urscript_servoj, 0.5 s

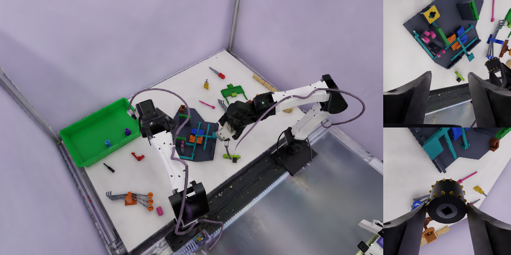R joints 56 76 59 -43 20 -56, 241 -99 157, 51 20 -83, 80 23 55, 62. L joints -12 80 84 -59 15 -33, 307 179 250, 47 -36 -80, 17 -86 48, 60. Camera -167 411 1055, 45 -33 -83, -60 -80 0
servoj([0.9742, 1.3327, 1.0291, -0.7539, 0.3446, -0.9767]) # right
rq_move(76) # right
servoj([-0.2091, 1.4000, 1.4617, -1.0323, 0.2583, -0.5831]) # left
rq_move(81) # left

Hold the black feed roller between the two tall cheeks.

servoj([1.1978, 1.4436, 0.9406, -0.2484, 0.7049, -1.5065]) # right
rq_move(196) # right
servoj([-0.4703, 1.5832, 1.5679, -1.0451, 0.4560, -0.9372]) # left
rq_move(11) # left
